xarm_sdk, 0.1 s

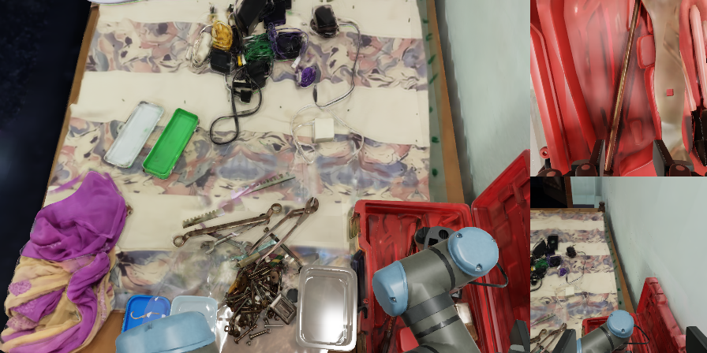R 270 -235 730, 80 -20 -57, -17 -98 10, 88. L 439 -282 116, 0 2 -100, -15 -99 -2, 44. Camera 203 22 1160, 43 2 -90, 5 -100 0
right.set_servo_cartesian([269.6, -235.3, 730.1, 169.9, -54.6, -1.6])
right.set_gripper_position(850)
left.set_servo_cartesian([438.5, -281.6, 116.4, -179.0, 0.2, -8.5])
left.set_gripper_position(425)

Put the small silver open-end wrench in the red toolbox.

left.set_servo_cartesian([462.3, -208.6, 123.6, -179.1, 0.5, -17.5])
left.set_gripper_position(363)
